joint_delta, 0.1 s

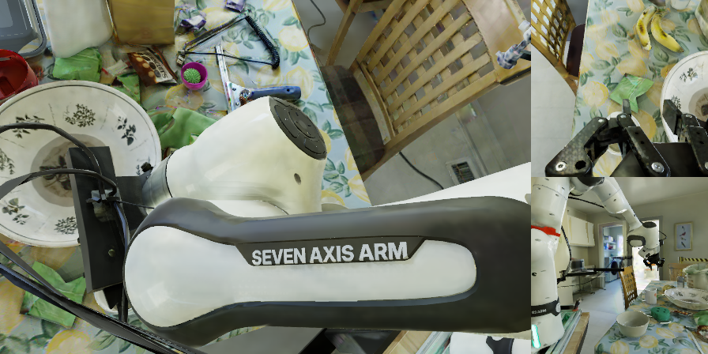R joints 17 15 18 -121 64 163 92, 563 390 242, 29 57 -77, 89 -45 0, 38. Camera 404 355 795, 15 -35 -92, -68 -71 16

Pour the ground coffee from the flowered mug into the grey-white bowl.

R501493500494498499505501
